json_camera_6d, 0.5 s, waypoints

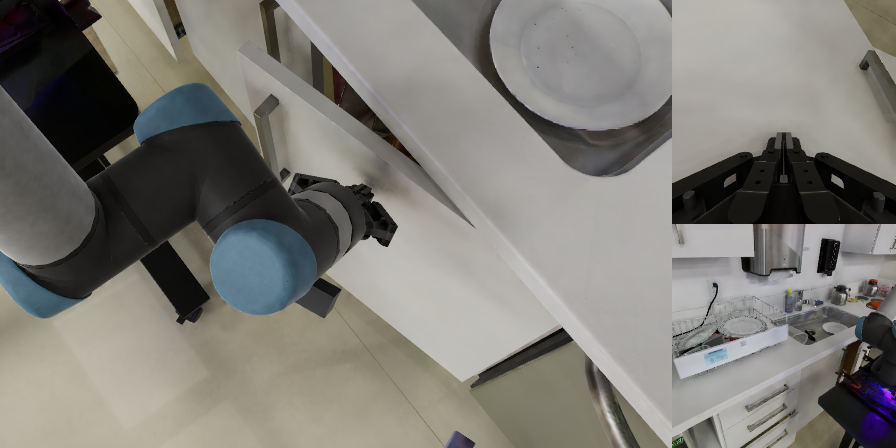R 27 -31 834, 30 -23 92, -87 -47 17, 1. Camera 662, 0 -30 -95
{"arm": {"position": [0.027, -0.031, 0.834], "rotation": [-0.391, 0.854, 0.344, -0.869, -0.465, 0.168], "gripper": 0.001}}

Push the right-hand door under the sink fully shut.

{"arm": {"position": [0.049, -0.044, 0.854], "rotation": [-0.398, 0.811, 0.429, -0.847, -0.504, 0.167], "gripper": 0.000}}
